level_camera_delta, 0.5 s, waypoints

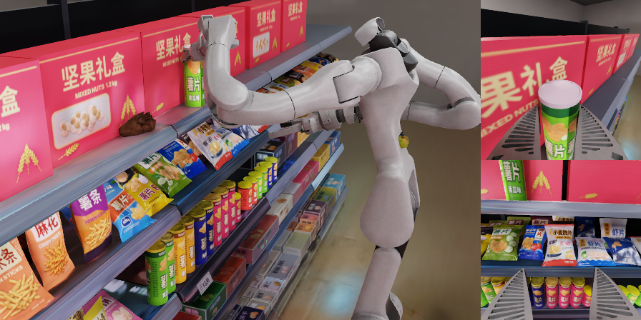R 135 621 2022, -87 34 36, 37 -3 93, 119. L -157 348 1956, -34 38 86, 93 0 36, 71. Camera 785, 0 34 94, 100 0 0

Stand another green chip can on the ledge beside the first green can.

L511501475500500500512
